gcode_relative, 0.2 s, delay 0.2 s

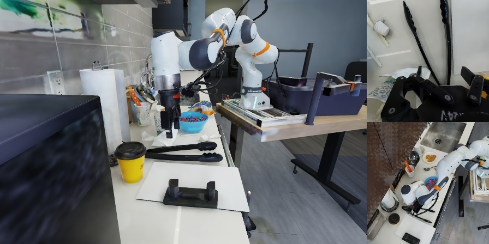R 615 464 93, -9 6 -99, 49 87 1, 88. Camera 750 1113 380, -24 -91 -34, -97 25 1

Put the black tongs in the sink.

G91 G1 X-0.4 Y1.5 Z-5.9 A-0.4 B-0.9 C0.9 S88.1
